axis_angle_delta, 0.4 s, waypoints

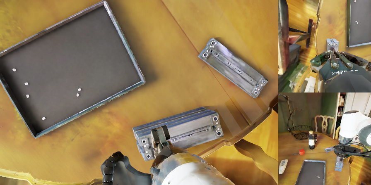R 418 95 109, -2 -2 -100, 96 29 -3, 4. Camera 583 223 681, -9 -15 -98, 2 -99 15

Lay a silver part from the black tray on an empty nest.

position: 0.6 0.1 -0.2; rotation: 0.73 -0.60 0.31 1.5; gripper: 0.0
